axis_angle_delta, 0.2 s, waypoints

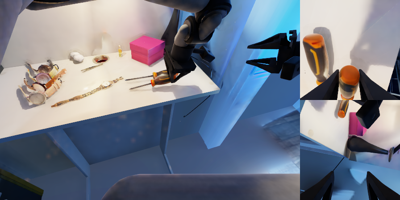R 475 -247 124, 52 78 -33, 19 28 94, 44. L 473 -16 41, 17 13 -98, -95 -24 -20, 27. Base. Camera 64 62 348, 70 0 -72, 0 -100 0

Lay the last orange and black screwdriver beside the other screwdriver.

right position: 0.0 0.1 0.0; rotation: -0.46 -0.14 -0.88 0.3; gripper: 4.6
left position: 0.4 -0.5 -0.5; rotation: 0.78 -0.63 -0.05 1.3; gripper: 1.7
base: 0.0 0.0 0.0
